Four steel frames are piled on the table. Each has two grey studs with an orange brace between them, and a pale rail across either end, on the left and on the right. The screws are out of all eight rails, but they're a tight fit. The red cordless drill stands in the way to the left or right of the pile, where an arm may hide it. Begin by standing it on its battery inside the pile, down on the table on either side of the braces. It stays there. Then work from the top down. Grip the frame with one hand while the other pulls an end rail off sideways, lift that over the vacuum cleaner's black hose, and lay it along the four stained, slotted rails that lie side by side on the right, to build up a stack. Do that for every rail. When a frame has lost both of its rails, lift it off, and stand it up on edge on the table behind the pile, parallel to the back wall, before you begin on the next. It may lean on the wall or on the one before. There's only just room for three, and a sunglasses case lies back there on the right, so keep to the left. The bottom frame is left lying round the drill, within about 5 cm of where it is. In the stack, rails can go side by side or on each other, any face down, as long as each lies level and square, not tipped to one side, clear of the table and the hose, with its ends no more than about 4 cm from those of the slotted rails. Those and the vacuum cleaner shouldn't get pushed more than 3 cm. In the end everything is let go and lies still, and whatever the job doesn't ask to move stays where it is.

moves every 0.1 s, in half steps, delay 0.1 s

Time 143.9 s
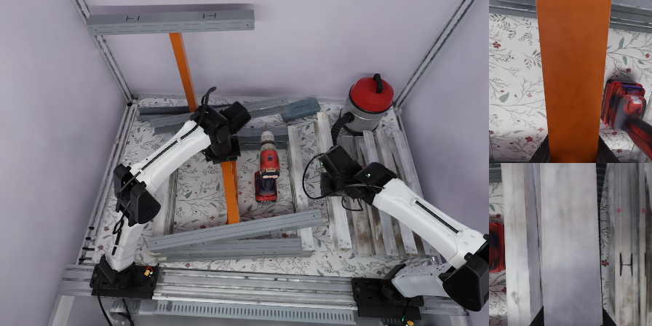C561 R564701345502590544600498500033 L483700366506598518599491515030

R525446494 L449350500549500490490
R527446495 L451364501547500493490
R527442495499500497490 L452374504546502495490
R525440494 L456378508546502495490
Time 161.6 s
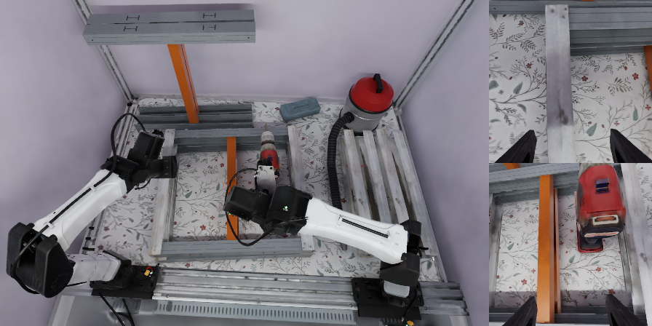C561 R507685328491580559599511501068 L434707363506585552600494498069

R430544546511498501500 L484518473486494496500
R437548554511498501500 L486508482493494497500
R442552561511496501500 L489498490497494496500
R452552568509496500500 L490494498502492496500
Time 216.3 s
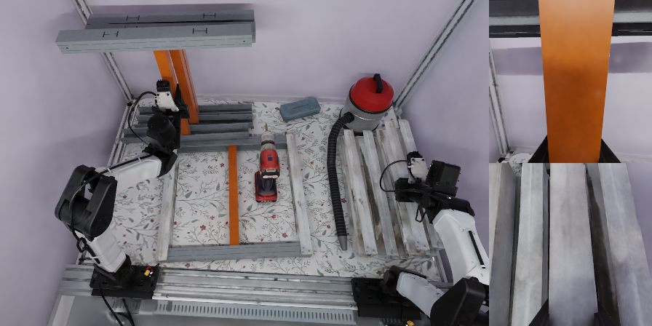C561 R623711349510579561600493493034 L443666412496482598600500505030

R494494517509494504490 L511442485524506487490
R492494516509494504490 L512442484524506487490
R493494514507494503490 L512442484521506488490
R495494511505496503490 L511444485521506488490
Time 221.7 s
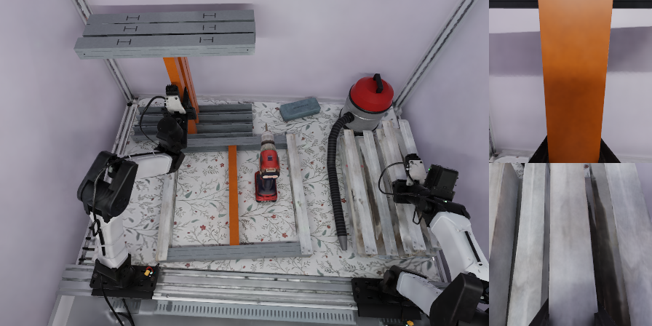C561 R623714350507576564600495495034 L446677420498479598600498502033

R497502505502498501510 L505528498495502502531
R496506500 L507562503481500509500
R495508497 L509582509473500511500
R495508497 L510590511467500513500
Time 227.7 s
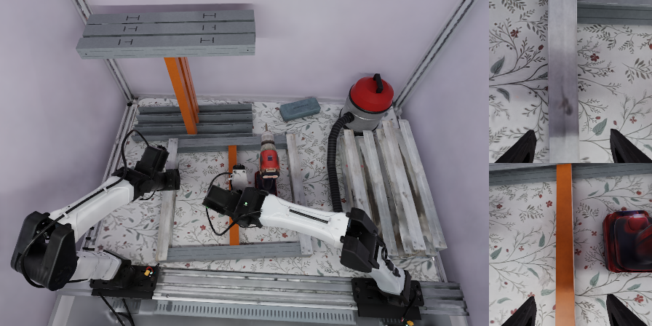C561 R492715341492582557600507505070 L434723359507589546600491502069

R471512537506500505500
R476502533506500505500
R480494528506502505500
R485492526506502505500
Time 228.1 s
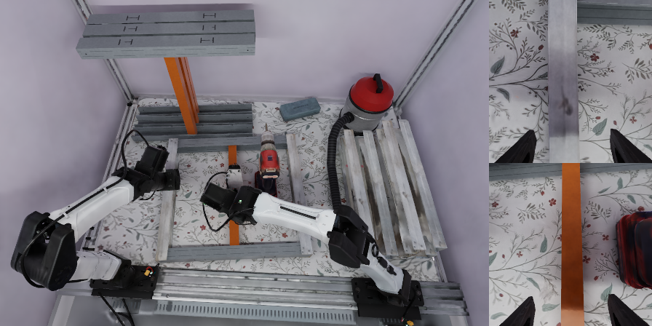C561 R489721344491582557600507506071 L434723359507589546600491502069

R489490524505502504500
R491492524505502503500
R491494524505502503500
R491494524505502503500
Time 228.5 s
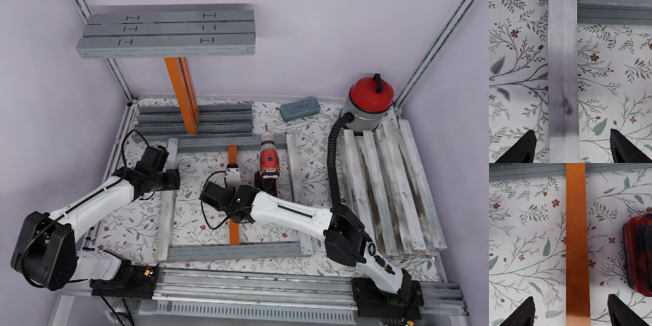C561 R487723346489582557599509506071 L434723359507589546600491502069

R492494523505502503500
R493486519505502503500
R494482517505502503500
R497478516505502503500
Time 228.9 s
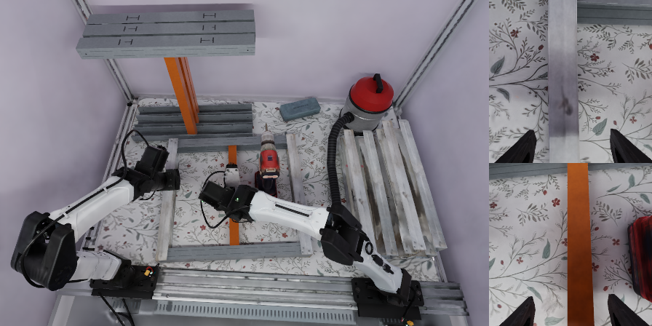C561 R486725347489582557599509506071 L434723359507589546600491502069

R498478514505502503500
R498480514506502501500
R499480513506502501500
R500482513506502501500
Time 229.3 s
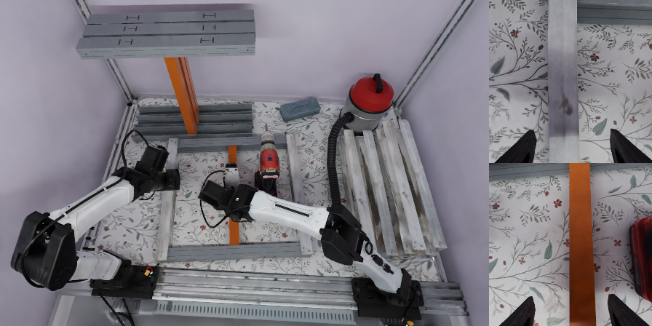C561 R486725348488581557599510506071 L434723359507589546600491502069

R506488510
R508494506
R506494505
R505494503
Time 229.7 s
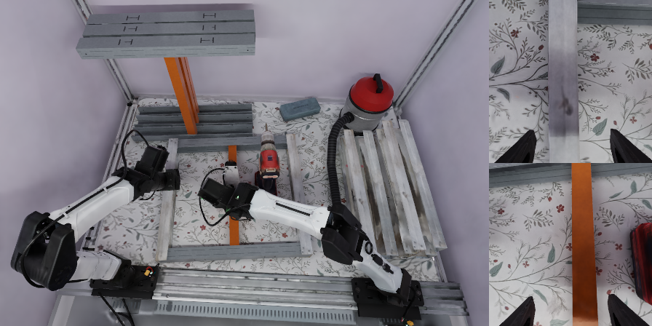C561 R485723349488581558599511506071 L433723359507589546600491502069

R504496502
R503496499
R503498499
hold
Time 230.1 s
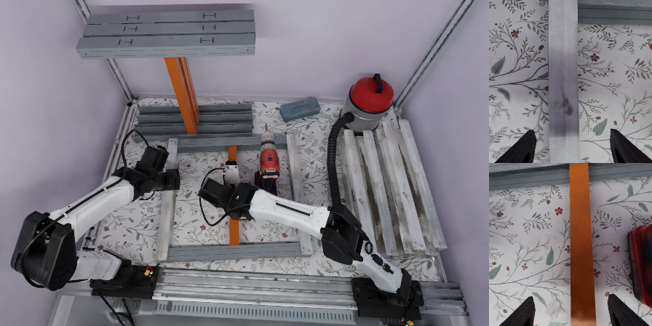C561 R486723349489580559599510506071 L433723359507588546600491503069

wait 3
R502514496497500496500 L498510499497500501500
R506532496496500494500 L497520496494500504500
R509558495494500489500 L495542491486500507500
R511586496492500483500 L493560486481500509500
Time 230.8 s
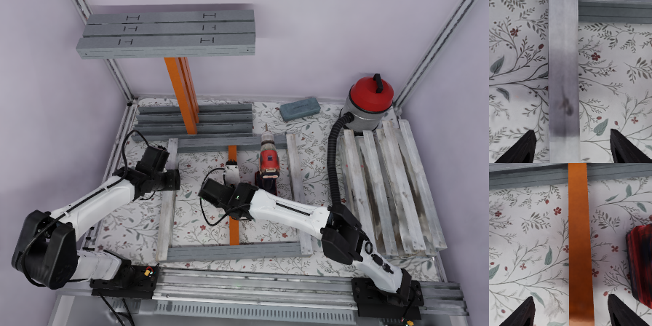C561 R486723349489580559599509506071 L433724359506589545600492503069

R513600495491500481500 L491570482475500510500
R513598495491500481500 L491570482475500510500
R509564495493500488500 L491560482480500510500
R505532498496500494500 L493546488483500508500
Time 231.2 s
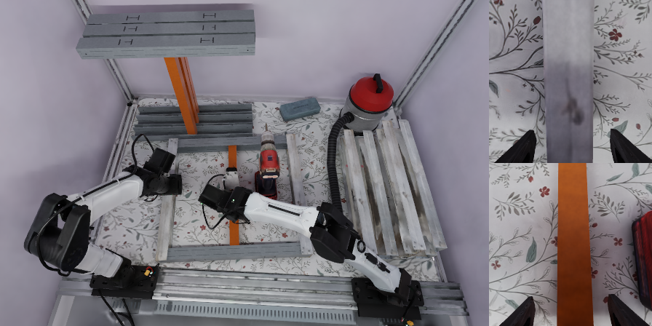C561 R488735349496583556600501505071 L432735357501594533600497504069

R501512498499500497460 L494524493491500505460
R498508499498500499460 L497510496496500503460
R500508500498500499460 L498502499500500500460
R498508499498500499477 L496500500500500500477
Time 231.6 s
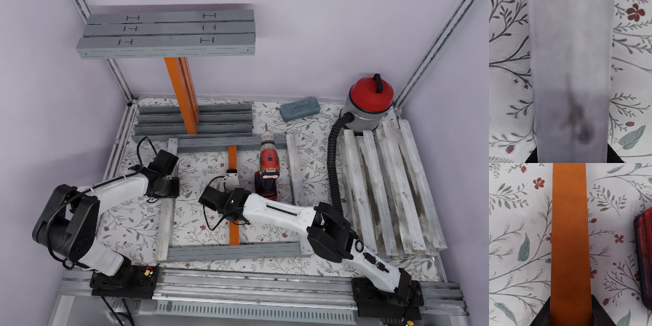C561 R488737348497583555600500505031 L432739356499596528600500503034

R500508500499500497481 L498500499500500500477
R500508500499500497481 L498500499500500500477
R500508500500500500481
R500502500 L477500492499498502490
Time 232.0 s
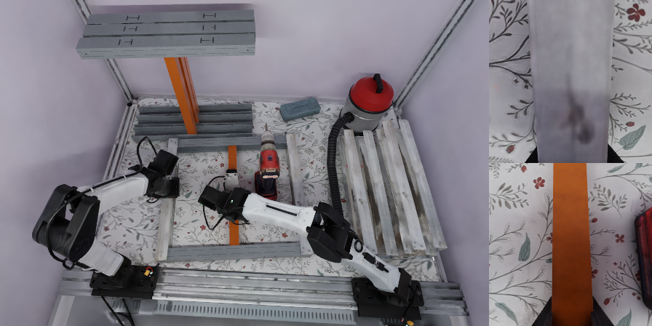C561 R488737348498584555600499505030 L432739356499596528600500503034

R500496500 L457498484
L436498476500496504490
L418498468498496508490
R504498500 L424498469497496530490
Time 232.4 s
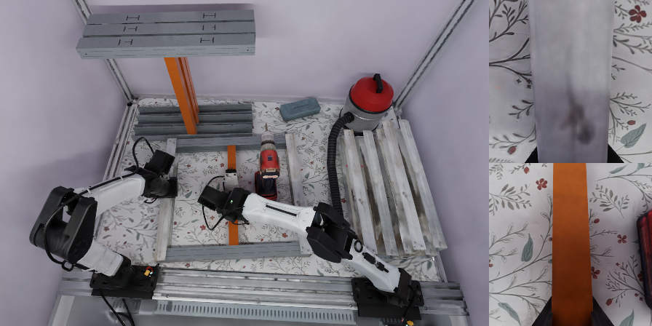C561 R487737348496583556600501506030 L430739355503596528600496504034

R510498502 L437500475497498549490
R520498505 L445498481496500565490
R520498505497506496490 L446498483497500578490
R519496507498506499490 L447496486497500549490
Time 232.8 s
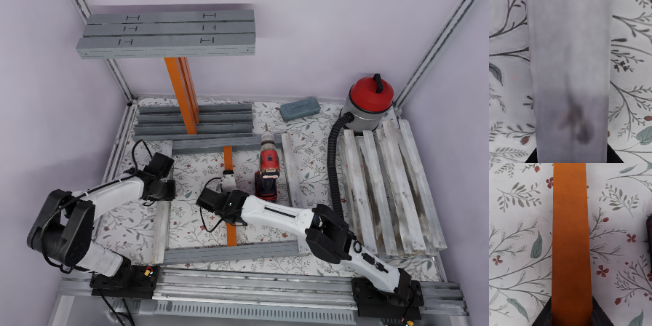C561 R485737348495583556600501508030 L428739353494596528600505505034

R520498505 L443498489498498519490
R518498504 L442498488499498493490
R516498503 L442498488499500478490
R516498503 L445498485496500503490
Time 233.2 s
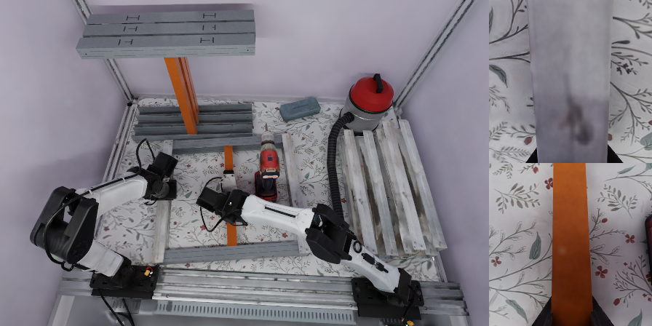C561 R485737348495583556600501507030 L427739354494596529600505505033

R517500501 L450498483495500533490
R525500503498506495490 L458498482495498553490
R525500503498506495490 L458496482494498568490
R525498503498506495490 L456496486495498544490
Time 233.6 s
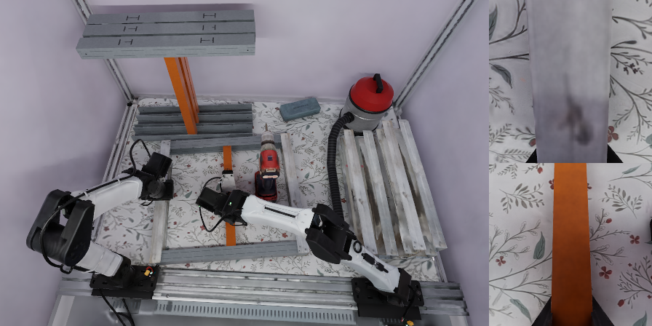C561 R484737348493582556600503508030 L426739354492595529600507505033

R523498502498506495490 L450496488498496514490
R522498501498506495490 L446498488498498490490
R522498501498506495490 L446498488499498475490
R520498500497504496490 L450498485497500501490
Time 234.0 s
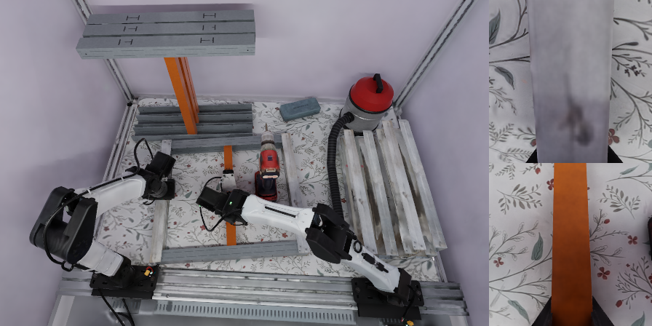C561 R485737348494583556600502508030 L425739354493596529600506505033

R520498500498504495490 L457498484496498531490
R522498499498506495490 L462498482497496554490
R522500501498506495490 L464496483497496567490
R522498501497506496490 L458496487496494540490
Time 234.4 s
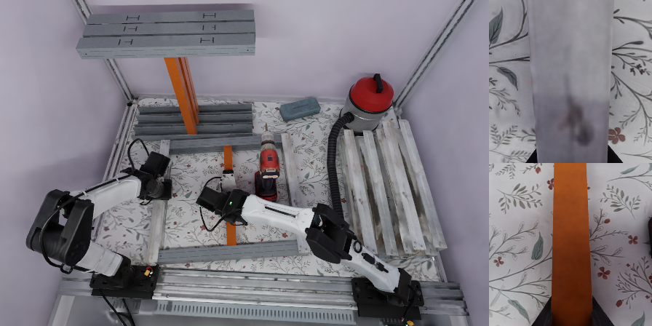C561 R485737348494583556600502508030 L424739354491595529600508503033

R519498502499506497490 L452496489498494510490
R517498501 L450498490498496486490
R515498501 L447498491498496472490
R515498501 L452498489498496499490
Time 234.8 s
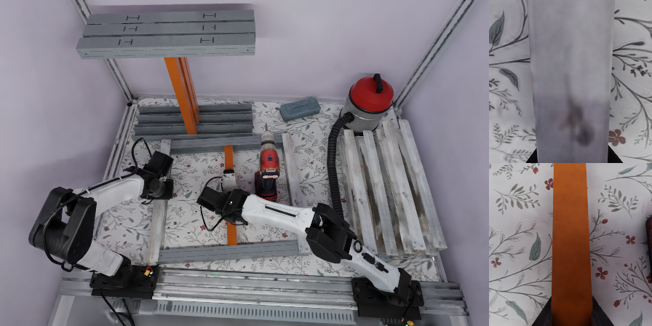C561 R485737348494583556600502507030 L424739354493596528600506503033

R516498499 L458498487499496530490
R516500499 L469498486500490551490
R515500501 L475496484500488562490
R513498500 L470494488500486533490
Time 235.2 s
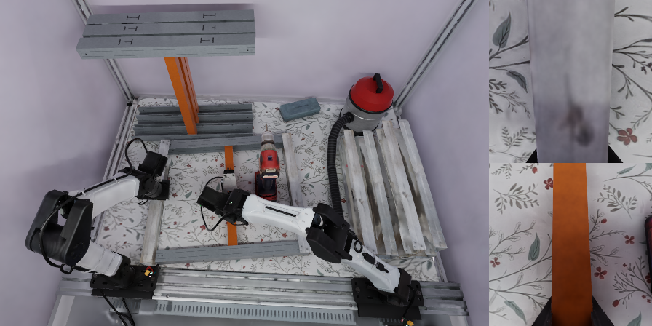C561 R486737348495583556600502507030 L422739354489595529599511500033

R513498501 L460498490498486504490
R509498500 L451500490498490481490
R509498500 L451500492498492466490
R509498500 L460498490501488489490
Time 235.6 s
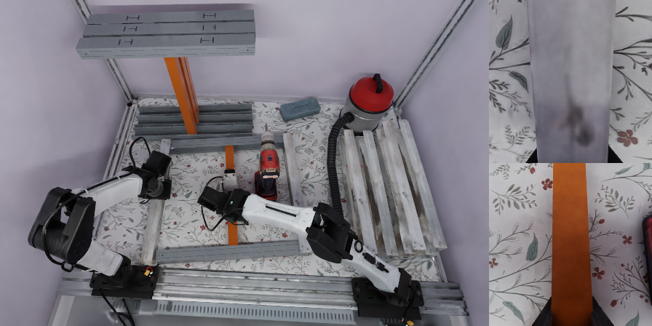C561 R486737348495583556600501507030 L421739355491596528599510499033

R507498499 L472496489502486519490
R509498500 L479496488501482545490
R509498500 L482496487501480558490
R506498501 L471496491500482533490
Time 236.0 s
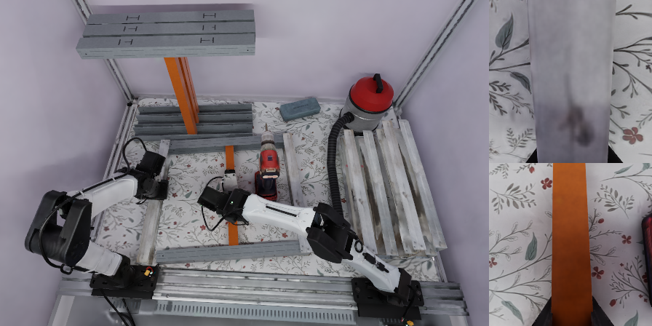C561 R487737348495583556600501507030 L421739354489595528599512498033

R506498501 L461498493501482507490
R503498499 L458500491501488494490
R503498499 L456496490500488487490
L457492493502486481490
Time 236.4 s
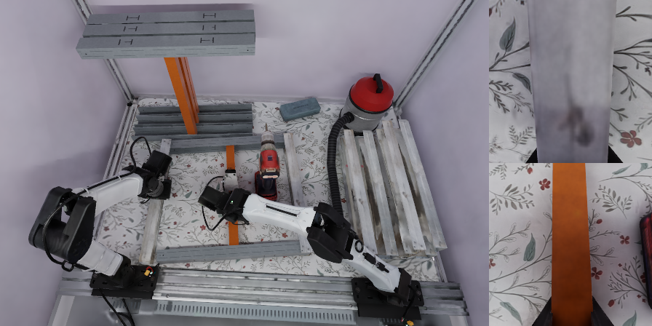C561 R487737349496583556600501506030 L421739355487595528599514498033

L459488494501484478490
L461486495502482481490
L465486495502480490490
L468488494503478495490
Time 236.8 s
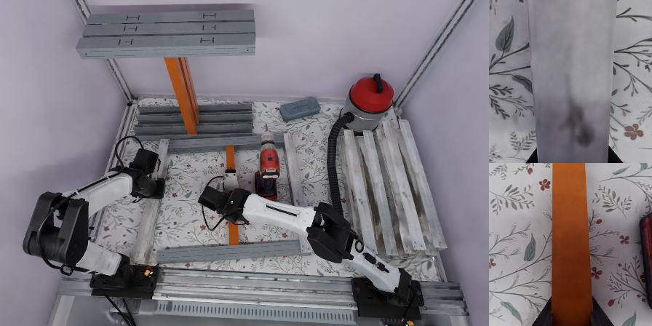C561 R487737349496583556600501506030 L419739355499596526600502495033

L469490494504476502490
L475490493504478502490
L477490493504480502490
L477490493504480502490
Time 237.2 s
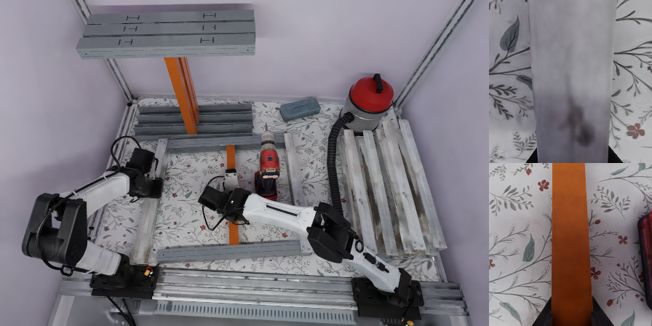C561 R487737349496583556600501506030 L418738355501596526600500496033

L478492494503482504490
R490496502 L497498492
R490496502 L512508488495506497490
R490496502 L515510487493508497490
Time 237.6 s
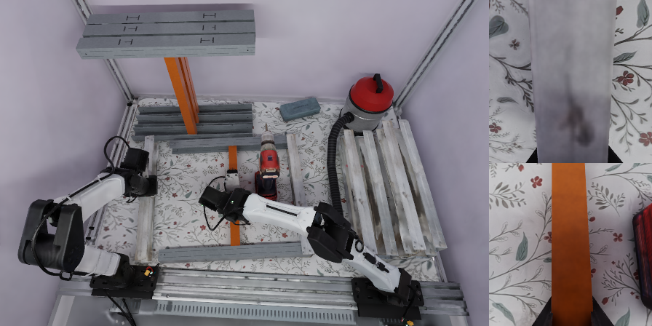C561 R489737348498584555600499504030 L413736356495595530600503510033

R490496502 L516508490495510497490
R490496502 L515506496497508496490
R490496502 L514506498497508496490
R490496502 L509504500499506497490
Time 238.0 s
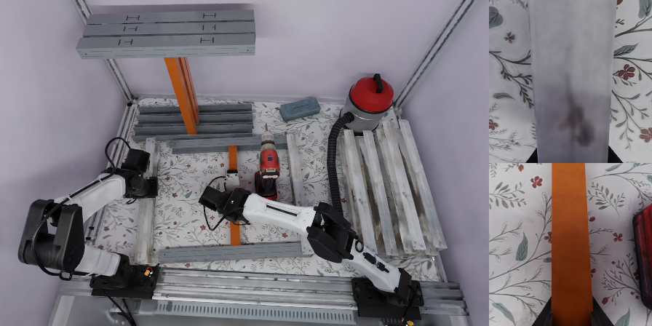C561 R489737348498584555600499504030 L414736354495596528600502509033

R490496502 L504504500
R490496502 L502504501
R490496502
R490496502
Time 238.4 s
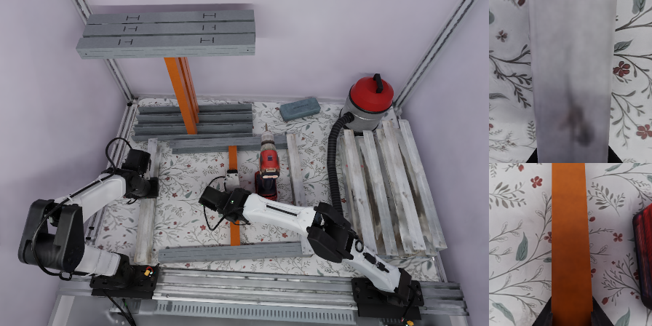C561 R489737348498584555600499504030 L415737354497596528600501507033

R492496503
R493496501
R493496501
R493496501
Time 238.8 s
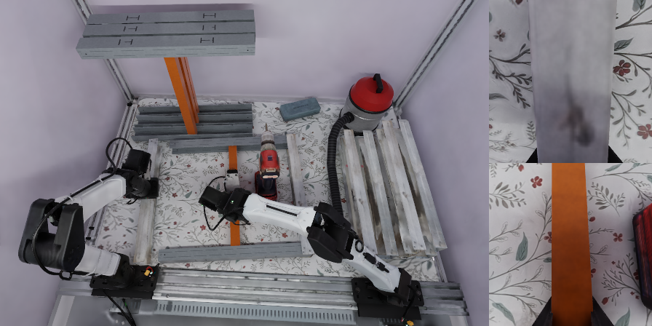C561 R489737348498584555600499504030 L415737354497596527600501506033

R493496501
R493496501
R493496501
R495496502
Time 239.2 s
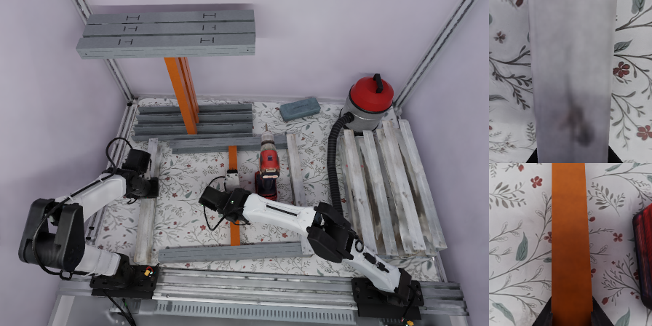C561 R489737348498584555600499504030 L415737354497596528600501506033

R495496502
R495496502
R494508490496494500526 L504484495499498497490
R491520481490492498526 L508466493501496494490
R493510472490492498528 L515438487501494489490
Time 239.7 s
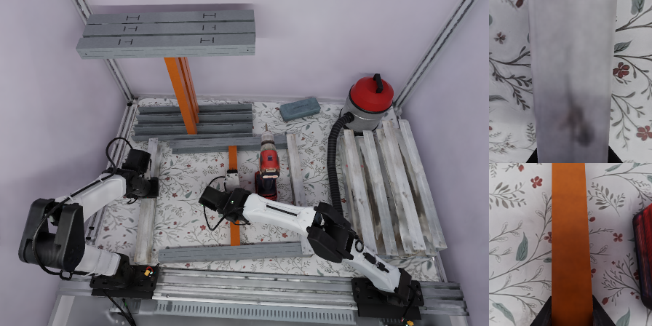C561 R489737348498583555600500504043 L415737354497596528600501506033

R494500466490492498507 L523410484501492483490
R499498460489492495500 L527390489506490478490
R502460444491492500511 L533372482506486474490
R503418433491494505510 L537364473502484472490
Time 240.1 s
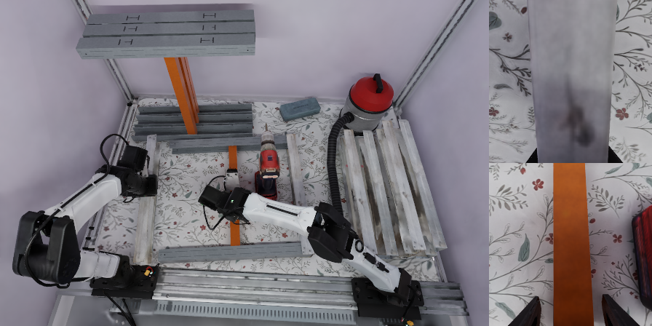C561 R489737348498584555600499504062 L417728353502596529600496508033

R502380430493494519507 L539354463499484469490
R504362431494494528500 L543348460498484466490
R508368440490494535500 L543350456497484463490
R509386447487492536500 L546352453496484463490
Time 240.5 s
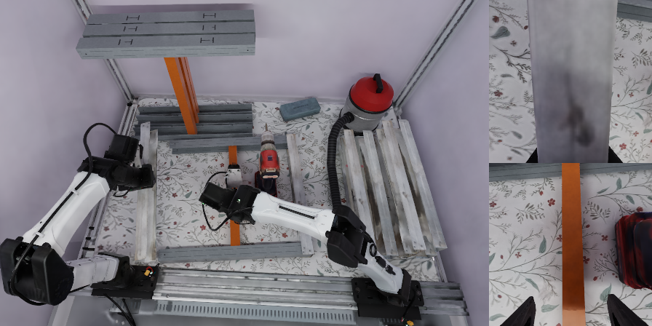C561 R489717344490582557600508505070 L422707351512593533598483513033

R507404452486492535500 L556358456495484458490
R502412453485490537500 L565360460498486453490
R501414456484490539500 L574372470501488447490
R503412457483490541500 L577382477502488444490
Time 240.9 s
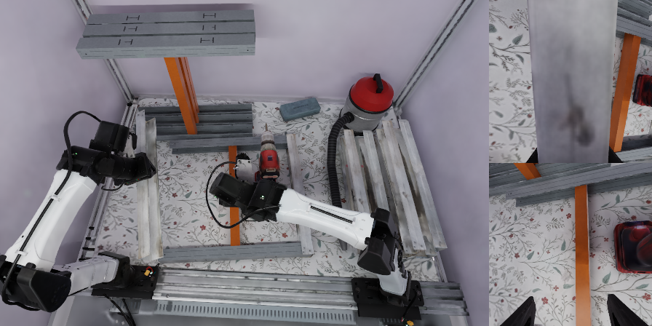C561 R492697340474578557596526507070 L430688348526590535592466518033

R502412459482488542500 L581396487505490443490
R499414460482488542500 L582402494506492441490
R498428462482486542500 L588408506510494441490
R495438464482486542500 L593404517516496437490
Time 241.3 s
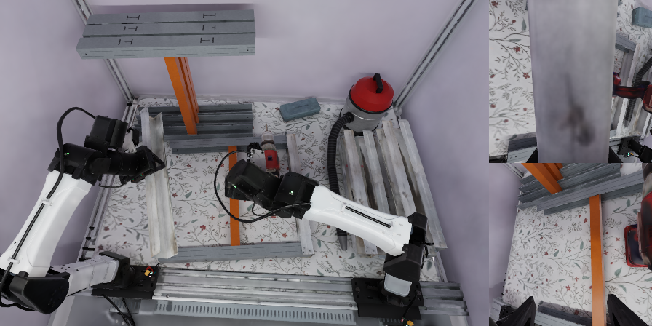C561 R494679338458572555589545508070 L440678347543583536582448522033

R496452467481484544500 L600402527523498433490
R493456472482484547500 L600406532524498430490
R491460476485482550505 L601418534522500429490
R488460479486482553505 L602424537522500429490
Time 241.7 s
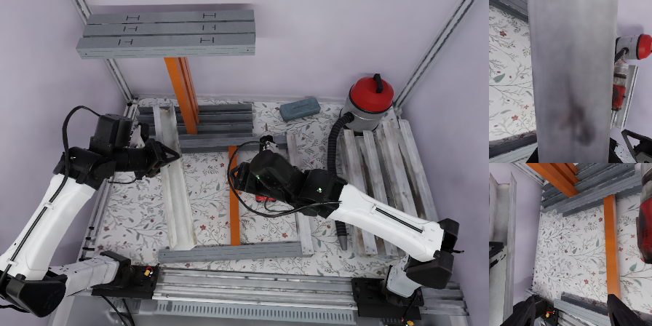C561 R498669337444565552578562507071 L452672350561568541567428521033

R485462480487480556506 L604420542525502428490
R483464483486480558500 L605414545528502427490
R483468485488480558500 L602408546530502426490
R483470485488480558500 L603408549533504425490
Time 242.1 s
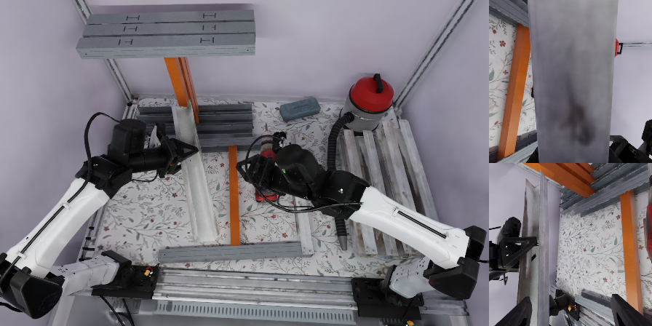C561 R501664338430553549563578505077 L466671355575549544546413519033

R483472485491478557500 L601410549532504427490
R483472485492478554500 L589410546531504430490
R482476483494478546500 L568406534531502439490
R479478479495478539506 L553400527530500446490
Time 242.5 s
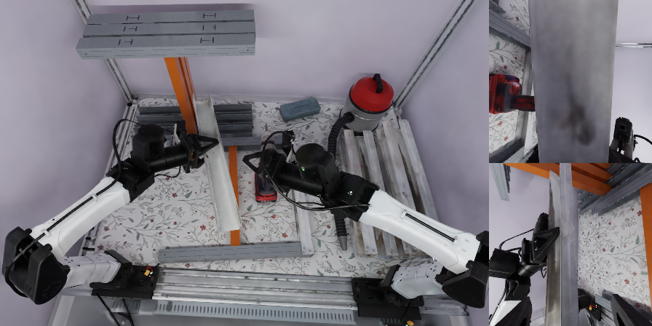C561 R503662340420538547544590502077 L481672361585527545523404514033

R480482477497478534506 L543402522530500450490
R482488476498480528500 L535408519528500455490
R486492478498482523500 L527424517523498460490
R487494476497482521500 L521432512521498466490
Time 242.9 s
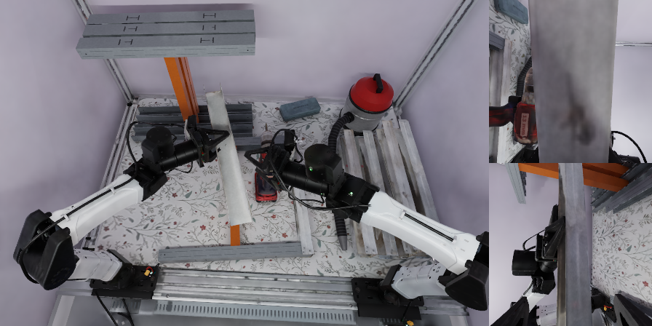C561 R503660341415528545532595502083 L488667365588510546507401508033

R488496474499482517500 L514432507519498469490
R490500475499482517500 L512434508517498473490
R490502475497482516500 L510436507517498473490
R489504477497482516500 L512440508516498475490
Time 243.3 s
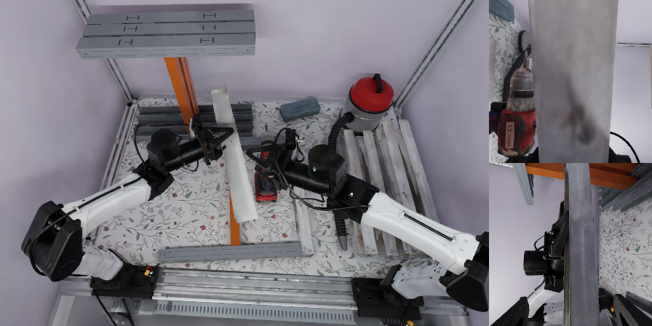C561 R503659342413522545526597502083 L491666366589502546499400505033

R489504477498482514500 L513442506516498475490
R488504474499482513500 L505442503515498478490
R489506473500482509500 L500438500516498481490
R489506473499484506500 L496438500516498481490
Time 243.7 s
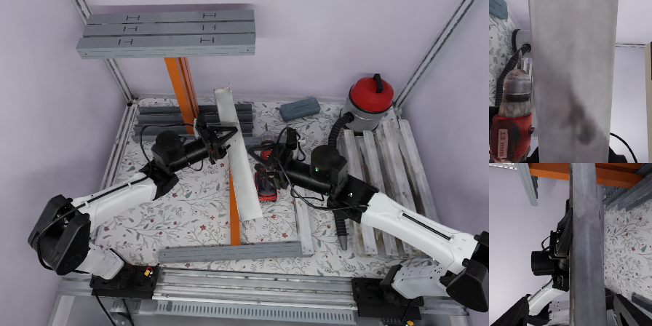C561 R504658342412518544521598501083 L494666367589498546495400505033

R489508473499484506500 L494440499515498483490
R490506475498486504500 L496442500514498484490
R490504480498488504500 L496446498513498486490
R492498485499492502500 L496450498513498486490
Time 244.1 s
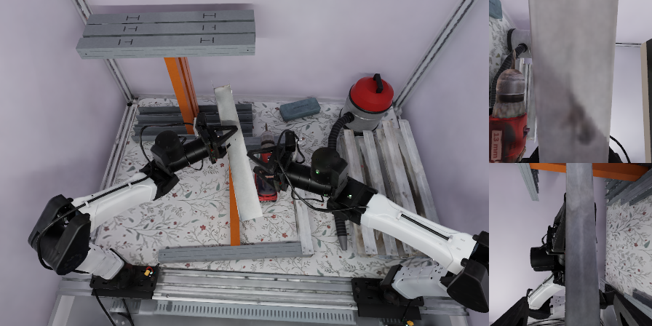C561 R503659341410517541519598502083 L494664367589495546493400503033

R495500491 L496456498512500488490
R498502495 L496464498509500491490
R500504500 L498474499507500494490
R500504500 L501484498
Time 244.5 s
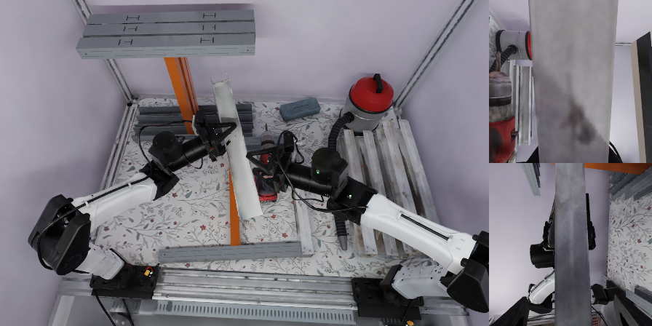C561 R502658339409516538518598502083 L494660367588489546488401499033

R502504501 L501488498
R502504501 L500490500
R502504501 L500492500
hold
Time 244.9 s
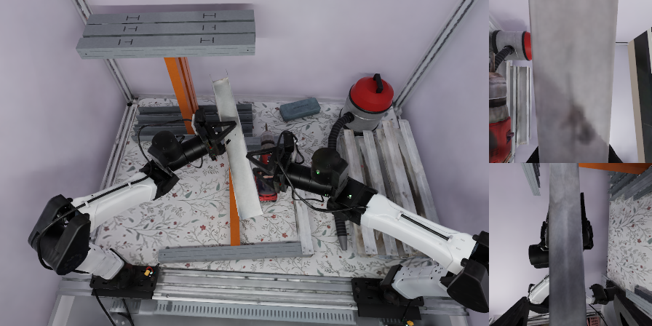C561 R502659339409516538518598502083 L494659367588488546487401498033

hold
hold
hold
hold
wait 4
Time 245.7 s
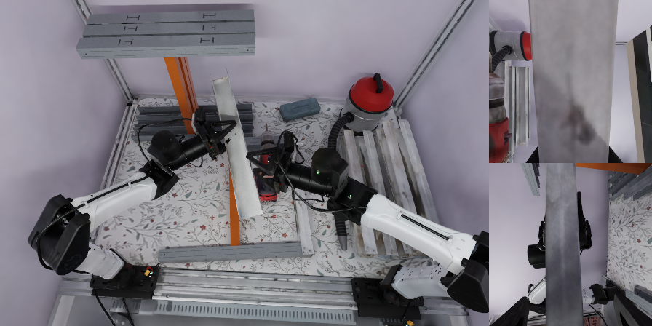C561 R502659339409516538518598502083 L494658367588487546487401498033

hold
hold
hold
hold
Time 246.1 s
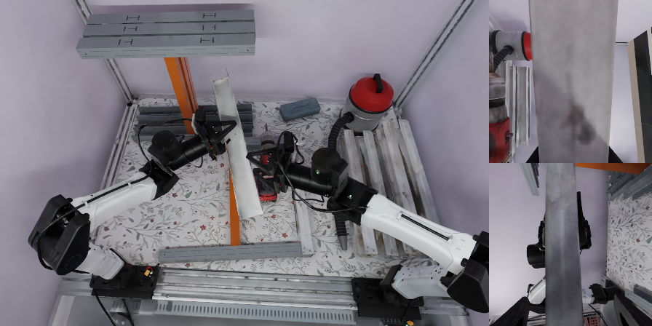C561 R502659339409516538518598502083 L494659367588488546487401498033

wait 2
L508498488500504500490
L518498475500508500490
L534500456500514500490
L548502441500518500490
